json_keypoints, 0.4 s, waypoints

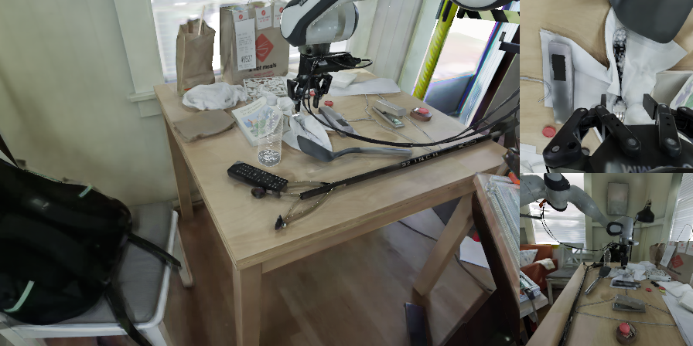R 550 -450 83, 0 1 -100, 80 60 0, 60. Camera 476 466 557, 18 -75 -63, -97 -25 2
{"arm": {"points": [550.8, -451.2, 202.9, 518.5, -474.5, 82.9, 582.3, -426.1, 83.0]}}

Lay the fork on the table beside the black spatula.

{"arm": {"points": [550.1, -449.4, 137.7, 530.9, -463.8, 17.8, 568.7, -434.7, 17.7]}}
